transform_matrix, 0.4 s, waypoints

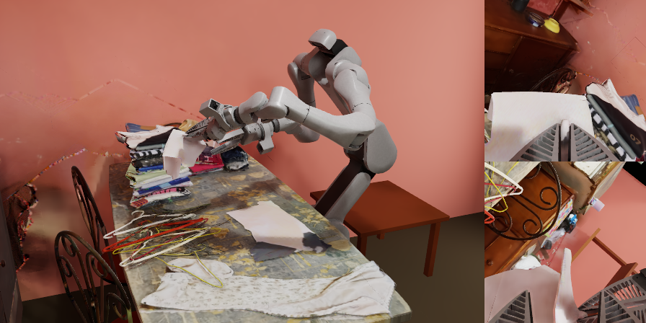R 505 118 351, 96 25 -15, -6 66 74, 68. L 611 121 403, 53 -73 -43, -46 -67 58, 8. Camera 977 1687 888, -32 -88 -34, -94 34 0
right matrix: -0.287 -0.059 0.956 0.505 0.703 0.665 0.252 0.118 -0.650 0.745 -0.150 0.351; gripper: 0.068
left matrix: 0.711 -0.462 0.531 0.611 0.110 -0.672 -0.733 0.121 0.695 0.579 -0.426 0.403; gripper: 0.008

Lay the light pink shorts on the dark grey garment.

right matrix: -0.288 -0.058 0.956 0.505 0.700 0.669 0.252 0.118 -0.653 0.741 -0.152 0.350; gripper: 0.067
left matrix: 0.709 -0.464 0.531 0.610 0.111 -0.670 -0.734 0.120 0.697 0.579 -0.423 0.405; gripper: 0.000
